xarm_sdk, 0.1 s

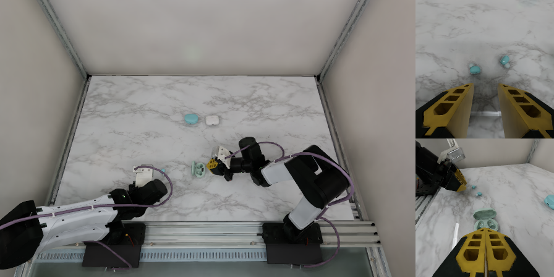R 233 -17 67, 15 90 -41, 99 -17 -1, 0. L 179 205 32, 69 0 -72, 1 -100 1, 38. Camera -164 1 956, 50 -1 -86, -1 -100 1
right.set_servo_cartesian([232.5, -16.7, 66.9, -178.5, -65.6, 78.9])
right.set_gripper_position(0)
left.set_servo_cartesian([179.2, 204.6, 31.8, 178.9, -44.0, 1.2])
left.set_gripper_position(342)

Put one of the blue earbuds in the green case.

right.set_servo_cartesian([232.7, -16.8, 66.8, -178.5, -65.6, 78.9])
left.set_servo_cartesian([183.2, 219.6, 41.3, 179.8, -47.5, 9.9])
left.set_gripper_position(337)
